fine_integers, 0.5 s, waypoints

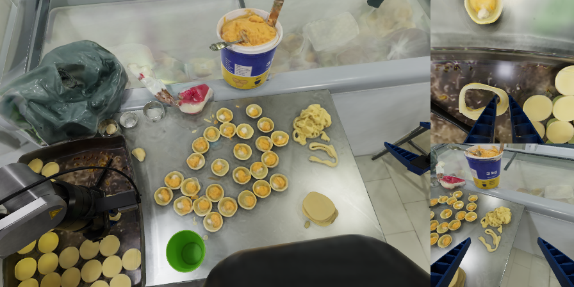R 337 -425 236, 75 27 -60, 35 -94 1, 101. L 288 280 44, 3 -17 -98, -99 -17 0, 17. Camera 143 28 755, 41 -6 -91, -14 -99 0
33665,-42520,23581,-26398,-4783,-13196,10100,28841,28042,4407,23135,-19464,2052,1717

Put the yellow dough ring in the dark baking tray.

33665,-42520,23581,-26398,-4783,-13196,10100,28302,28417,1768,23089,-19462,2029,979
